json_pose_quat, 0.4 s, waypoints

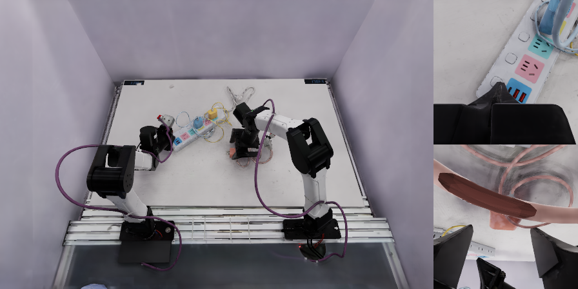R 333 -34 38, 0 18 -98, -100 -7 -1, 79. L 397 239 49, 84 -34 -43, -37 -93 0, 0. Camera -182 25 946, 51 2 -86, -1 -100 -2
{"right": {"position": [0.333, -0.034, 0.038], "rotation": [0.064, -0.729, 0.679, 0.060], "gripper": 0.079}, "left": {"position": [0.397, 0.239, 0.049], "rotation": [0.101, 0.829, -0.160, 0.526], "gripper": 0.000}}

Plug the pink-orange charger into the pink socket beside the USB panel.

{"right": {"position": [0.335, -0.036, 0.015], "rotation": [0.054, -0.726, 0.683, 0.065], "gripper": 0.080}, "left": {"position": [0.379, 0.240, 0.025], "rotation": [0.104, 0.856, -0.158, 0.481]}}
